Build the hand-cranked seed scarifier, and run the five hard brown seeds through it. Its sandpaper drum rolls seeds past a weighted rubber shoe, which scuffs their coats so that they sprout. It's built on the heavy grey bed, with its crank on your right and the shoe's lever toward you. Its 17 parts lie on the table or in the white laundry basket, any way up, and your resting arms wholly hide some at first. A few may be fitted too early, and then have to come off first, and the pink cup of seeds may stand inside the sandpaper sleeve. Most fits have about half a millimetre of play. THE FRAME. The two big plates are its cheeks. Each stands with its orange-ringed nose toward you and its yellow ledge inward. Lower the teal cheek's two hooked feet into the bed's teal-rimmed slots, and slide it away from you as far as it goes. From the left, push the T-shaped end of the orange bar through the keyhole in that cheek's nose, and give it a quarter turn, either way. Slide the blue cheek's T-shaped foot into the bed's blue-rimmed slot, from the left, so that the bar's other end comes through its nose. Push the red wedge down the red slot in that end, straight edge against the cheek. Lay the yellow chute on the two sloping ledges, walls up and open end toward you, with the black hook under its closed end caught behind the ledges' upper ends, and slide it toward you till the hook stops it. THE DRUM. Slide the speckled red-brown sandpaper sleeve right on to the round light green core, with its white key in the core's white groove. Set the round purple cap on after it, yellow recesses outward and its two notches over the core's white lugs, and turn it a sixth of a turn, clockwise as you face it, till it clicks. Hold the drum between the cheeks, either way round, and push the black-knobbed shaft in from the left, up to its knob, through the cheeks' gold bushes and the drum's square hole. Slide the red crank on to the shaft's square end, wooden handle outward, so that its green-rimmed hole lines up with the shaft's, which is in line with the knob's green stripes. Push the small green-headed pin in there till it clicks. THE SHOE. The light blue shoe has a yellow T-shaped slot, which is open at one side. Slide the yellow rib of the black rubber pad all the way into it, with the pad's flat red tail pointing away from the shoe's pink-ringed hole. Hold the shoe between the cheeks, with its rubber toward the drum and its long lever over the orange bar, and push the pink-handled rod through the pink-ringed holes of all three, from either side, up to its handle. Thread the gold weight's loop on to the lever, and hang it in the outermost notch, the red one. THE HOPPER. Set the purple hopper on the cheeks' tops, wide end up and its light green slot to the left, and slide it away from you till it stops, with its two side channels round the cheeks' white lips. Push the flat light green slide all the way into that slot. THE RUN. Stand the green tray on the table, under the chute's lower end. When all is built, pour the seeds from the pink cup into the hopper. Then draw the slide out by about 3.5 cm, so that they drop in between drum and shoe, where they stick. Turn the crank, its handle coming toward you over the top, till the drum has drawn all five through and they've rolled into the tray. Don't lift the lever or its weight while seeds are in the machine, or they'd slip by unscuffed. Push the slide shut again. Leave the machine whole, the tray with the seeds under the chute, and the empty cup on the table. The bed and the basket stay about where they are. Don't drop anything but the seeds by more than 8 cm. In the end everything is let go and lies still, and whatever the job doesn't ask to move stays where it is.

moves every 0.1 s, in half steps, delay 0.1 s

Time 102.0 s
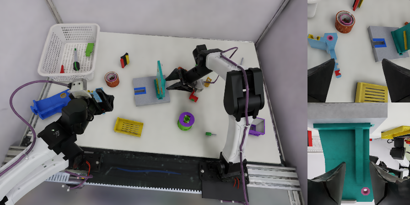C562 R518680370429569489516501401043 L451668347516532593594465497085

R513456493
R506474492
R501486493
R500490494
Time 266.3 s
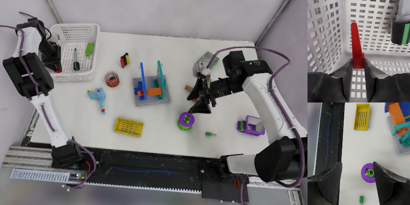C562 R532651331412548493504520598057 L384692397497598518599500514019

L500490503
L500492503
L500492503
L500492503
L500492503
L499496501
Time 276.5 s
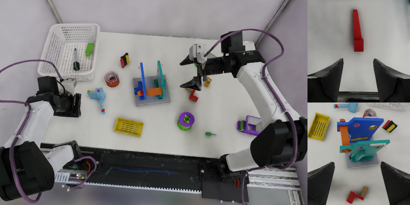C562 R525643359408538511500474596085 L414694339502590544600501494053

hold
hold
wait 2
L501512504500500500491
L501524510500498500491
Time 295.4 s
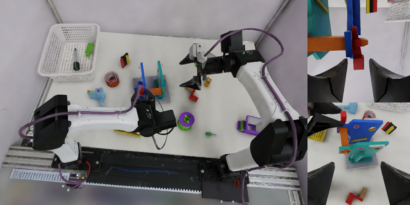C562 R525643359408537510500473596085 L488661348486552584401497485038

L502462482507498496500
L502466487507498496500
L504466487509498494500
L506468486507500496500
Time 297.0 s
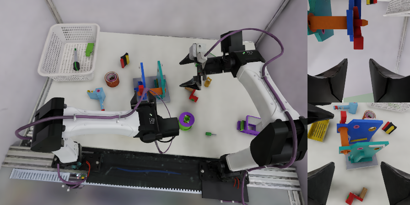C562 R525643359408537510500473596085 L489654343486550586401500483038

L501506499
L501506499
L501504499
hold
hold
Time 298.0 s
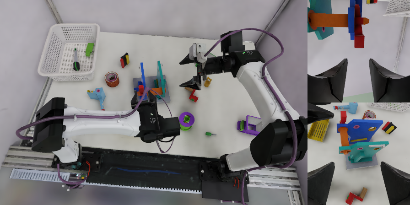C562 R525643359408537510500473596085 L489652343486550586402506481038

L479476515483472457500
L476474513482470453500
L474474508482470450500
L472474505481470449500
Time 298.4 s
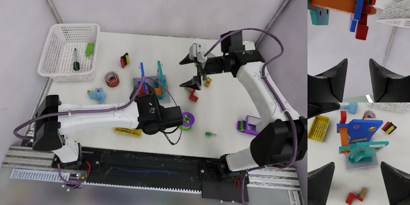C562 R525643359408537510500473596085 L488648346486556581408524468038

L470472504482468448505
L469468503481468446505
L469468500482468445508
L469468497481468446505
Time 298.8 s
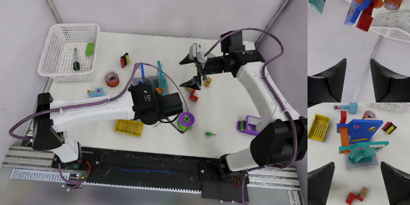C562 R525643359408537510500473596085 L485643347487564576422541453044

L469470494481468446507
L472472494482468445500
L472474491482468445506
L472474488482468445500
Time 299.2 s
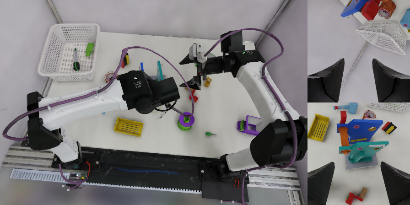C562 R525643359408537510500473596085 L482639347491570571440553440051

L475474488482468445507
L477476488481468443505
L479480487481468443507
L480482486481468443500
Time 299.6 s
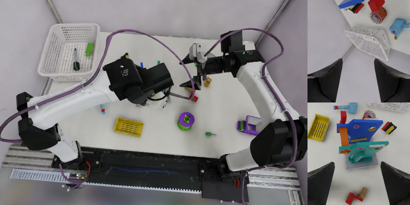C562 R525643359408537510500473596085 L478635347496575566463560429058

L485482484482468442507
L487484484482468442500
L492484486482468442507
L496486487482468442500
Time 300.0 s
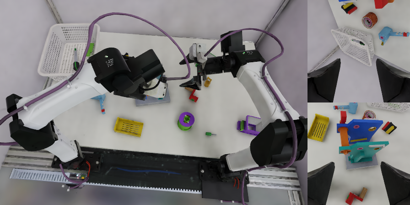C562 R525643359408537510500473596085 L475633346502579561489561421065

L500488489484468440506
L504490490484468440500
L509492492485470439506
L516494496485470436505
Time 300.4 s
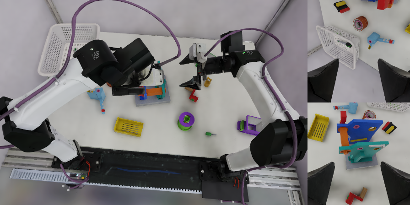C562 R525643359408537510500473596085 L473632345508582556515555418071

L523496500486470435507
L525500503485470436505
R483510480496502496500 L531508506485472436508
R464520460492502491500 L535512510486474438506
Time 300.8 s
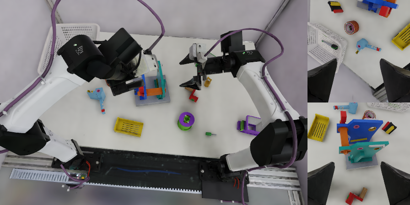C562 R525643359408538510500474597085 L473632345518582554541544420079

R450528440489504491500 L537510512488478442505
R444524432489508491500 L538504513491480445500
R448518436492514491500 L538500513493484448500
R466508463496514496500 L534498512496490456500
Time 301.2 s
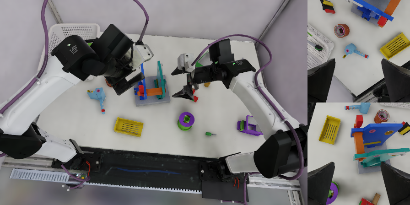C562 R515648347410543505497481598085 L474635347526581553558531425083

R466512466494518497500 L532498513498490458500
R466518463493520501500 L532496516496490456500
R458528449490522501500 L531500517496488453500
R465514459494516503500 L531496514498492460500
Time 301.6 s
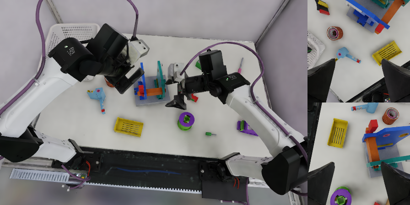C562 R510653338412546507501487599085 L475636348531579553568520429083

R465512470497520508500 L531494514499492459500
R463520474496524513500 L532490516499492456500
R457538461491524514500 L530496519499490453500
R463522471494520514500 L527490516500494460500
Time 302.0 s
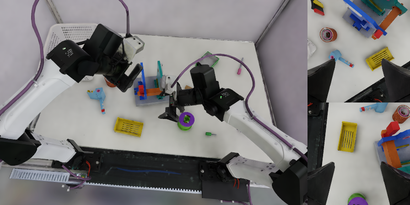C562 R504659328412546508506493600085 L476638350536576553575510435083

R466522494500520517500 L530490516500494458500
R469534508501520518500 L532490519500494455500
R467554504500518517500 L528496520499492453500
R470564501501514516500 L527494521499492450500
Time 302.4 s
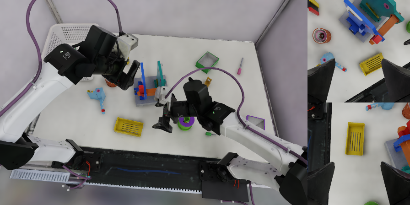C562 R501668324411544511512498599085 L476640351542573554580498440083

R474564508504512516500 L528488523502492448500
R480562514507512516500 L527486521502492448500
R487562513510508516500 L524484521505492445500
R493558510513506516500 L524482521503492443500
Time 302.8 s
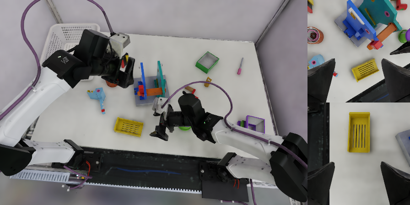C562 R499683322411544513515503599085 L476643354548568556584483448083

R494532511513506516500 L524480519506496452500
R497522508514504514500 L525476517507498453500
R497512508515504516500 L525474514507500456500
R499510507514504514500 L520476511507502462500
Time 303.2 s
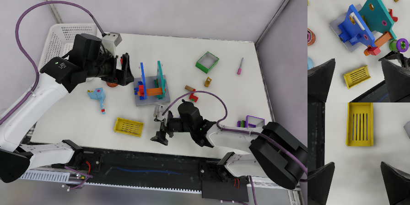C562 R500692321410542514516502599085 L476644356554561558584469455083

R491516506510504510500 L518474510510504468500
R480506511511504511500 L520474509512506472500
R474502511511504511500 L520478506510508476500
R479502510510504510500 L517478506509508477500
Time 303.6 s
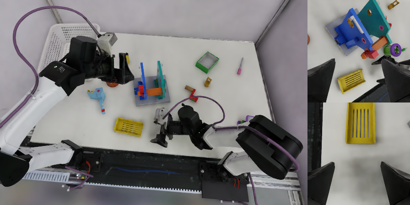C562 R499697321410541513515501599085 L476644357557557559582462458084

R480496511508504509500 L516476504509508480500
R480492514508506509500 L514480503510508482500
R479492513508506509500 L516480502510508485500
R476490515508504509500 L514482500511508486500
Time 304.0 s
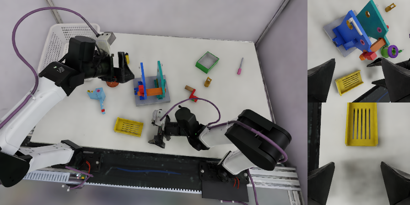C562 R497699320410541514515501599085 L476643357559555559581459458084

R474486517508504509500 L513478502511508489500
R479480518508504509500 L510480504510506490500
R481474518510504510500 L508486506506504494500
R484474518510504510500 L504494504
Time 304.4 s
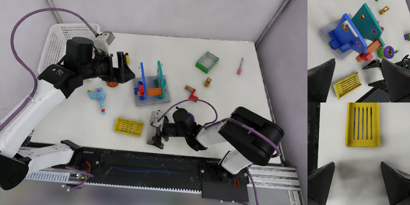C562 R496701320410541514515501599085 L477641357563549560577456454083

R486474517508504509500
R487476515508504509500 L500504500
R489478514507504507500 L499504501
R491484508506502506500 L499504501
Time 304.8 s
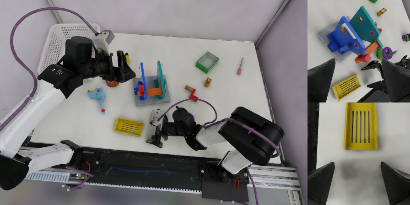C562 R495699322409539516517499599085 L478640357564548560577456453084

R494490506 L499504501
R497494503 L499504501
L499504501
hold
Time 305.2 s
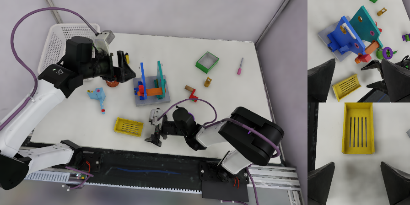C562 R494698323409537517517498598085 L478641357564549559577456454084

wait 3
R490506501
R479512504
R469516505
R467520507499502501500
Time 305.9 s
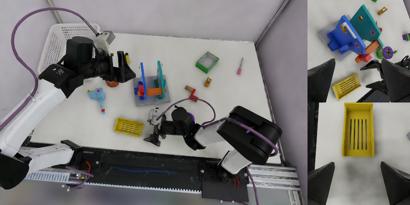C562 R492698323408537516517497599085 L478641357564549559577456454084

R470516507
R474512508
R477510508
R482510507
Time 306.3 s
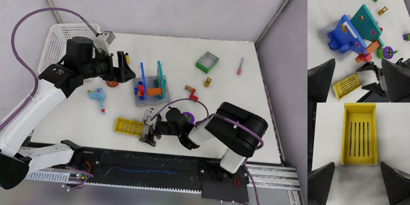C562 R487700324408537516517498599085 L478641357563550559577456454084

R490510504
R497508503 L500496500
R500506503 L500496500
R501506501
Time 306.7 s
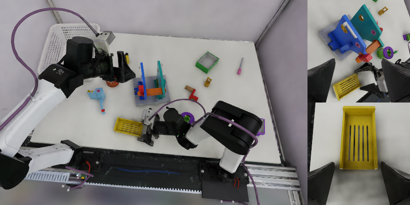C562 R486701324408536517517498599085 L477641357563550559577456454084

R501506501
R501508501
R501508501
R501506501
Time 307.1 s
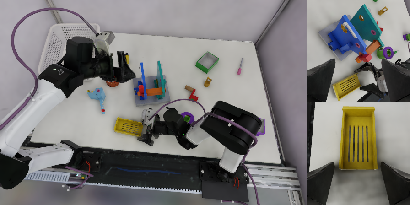C562 R486701324408536517517498598085 L478641357563550559577456454084

R501504499500500497460
R501504499500500497460
R501504499500500497460
R501504499500500497460
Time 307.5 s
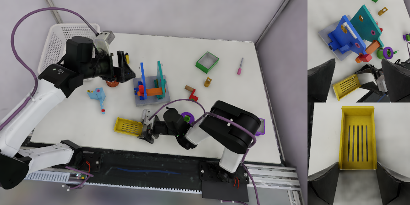C562 R485701324408536517518498598065 L478641357563550559577456454084

R501504499499500499460
R501502499499498499460
R503490497
R503476497
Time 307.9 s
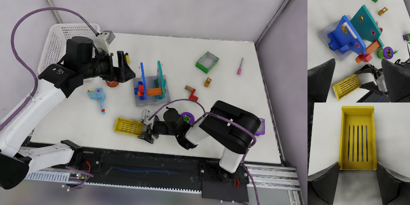C562 R485701324408536517518498598065 L478641357563550559577456454084

R503456497
R503438497
R500432500
R499438501
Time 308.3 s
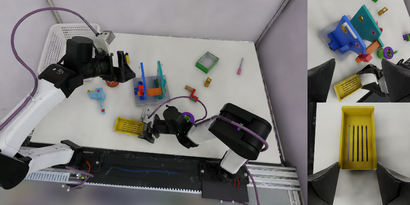C562 R486695324409537517518499598065 L478641357563550559577456454084

R500464500
R501484499
R500488500
R499482501
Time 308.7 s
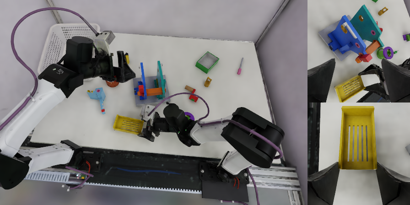C562 R486693324410540516518500598065 L478641357563550559577456454084

R494478503506500506490
R494476503506500506490
R494478503506498506490
R494484503504500504490
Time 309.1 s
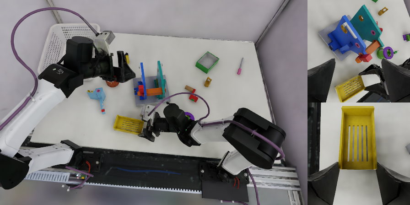C562 R486691324409538517518499598065 L478641357563550559577456454084

R496494501
hold
hold
R504504501501508501490
R508506503503518500490
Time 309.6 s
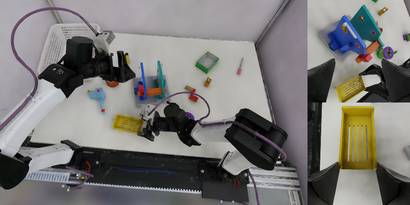C562 R486691324409537517518498598065 L478641357563550559577456454084

R517508506503532503490
R527514507504544504490
R537514512501554507490
R538508519504560510490
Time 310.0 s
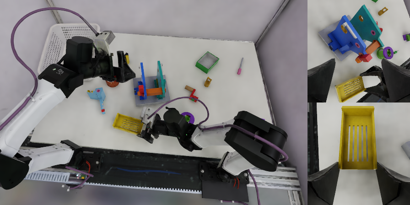C562 R487692323412537529530495595065 L477641357563549559577456454084

R539500526504564513490
R542498529506568514490
R546500530504568516490
R552506530503570514490
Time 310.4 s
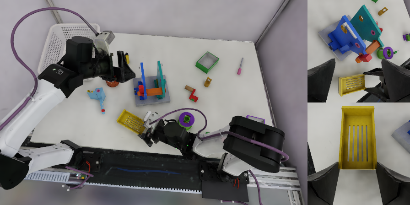C562 R490691323420531552552493585065 L477641357563549559577456454084

R556514529503570511490
R559518529501570510490
R562520526501570510490
R565522526503570509490
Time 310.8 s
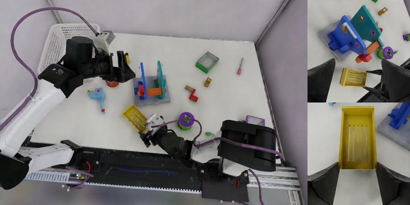C562 R494691325435525572573494568065 L477641357563549559577456454084

R566522525503570509490
R563520525504570510490
R558512525506568511490
R556512520506566509490
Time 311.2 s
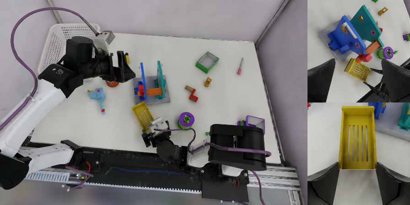C562 R499693326455521587589497546065 L477641357563549559577456454084

R558514519507560504490
R558516519507554499490
R554518526507542493490
R549516530504532490490
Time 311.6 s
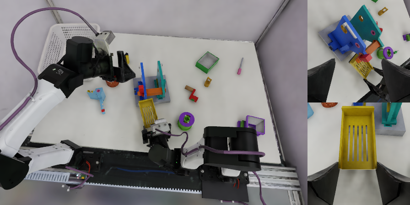C562 R502691328474516595597503526065 L477641357563549559577456454084

R541516530504524490490
R537516529503518489490
R532516527503516489490
R528514526503512489490
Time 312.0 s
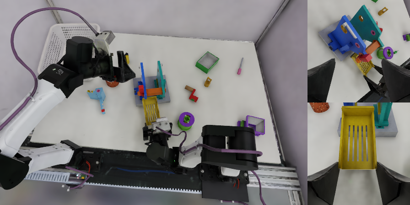C562 R504691331479515597598504521065 L477641357563549559577456454084

R524512527503510489490
R521512527502510487490
R520514520500508489490
R517516514500506489490
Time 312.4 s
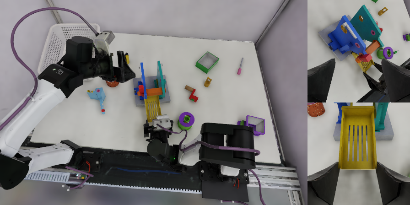C562 R504690334482514597598504518065 L477641357563549559577456454084

R517520509499504487490
R518520507499504487490
R518522507499504487490
R518522507499504487490
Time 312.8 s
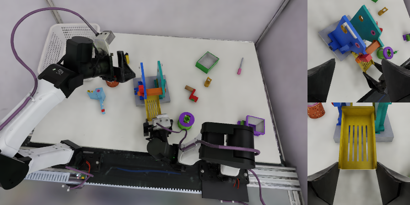C562 R504689334482514597598503518065 L477641357563549559577456454084

R517520506497504489490
R514516503499502493490
R510510499
R507506499
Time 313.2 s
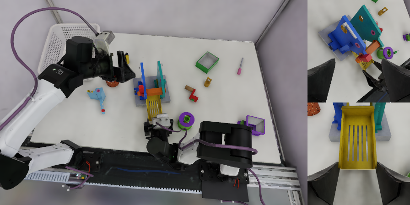C562 R506691335484515598599500516065 L477641357563549559577456454084

R507506499
R507504499
R506504497
R504502499
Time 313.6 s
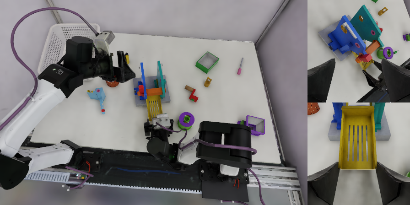C562 R506692335484515598599499516065 L477641357563549559577456454084

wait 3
R499500501
R500500503
R499498504
R499498507
R497496508
R497496508
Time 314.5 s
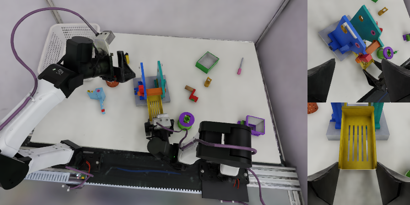C562 R507692335485515598599499516065 L477641357563549559577456454084

R494494508
R493492507
R491492508
R491490511
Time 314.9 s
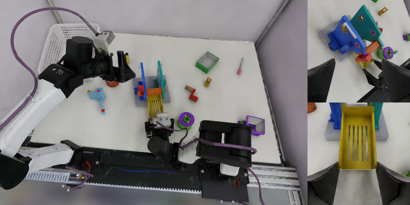C562 R507692336485516598599498516065 L477641357563549559577456454084

R491490514
R490488515
R490488515
R490488515
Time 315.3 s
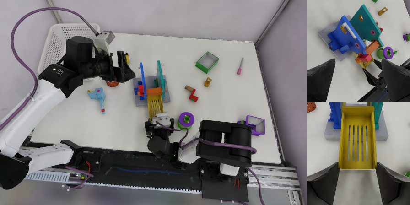C562 R507692336485516598599496516065 L477641357563549559577456454084

R489488514
R487488515501500507490
R487488515501500507490
R487488515501500507490
